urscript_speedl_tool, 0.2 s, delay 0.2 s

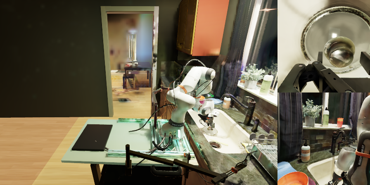R 774 944 1422, 22 97 7, -11 -4 99, 68. Camera 781, 0 36 93, 100 0 0

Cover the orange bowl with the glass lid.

speedl(in_tool([0.000, 0.000, 0.000, 0.01, 0.01, -0.01]), a=5)
rq_move(173)
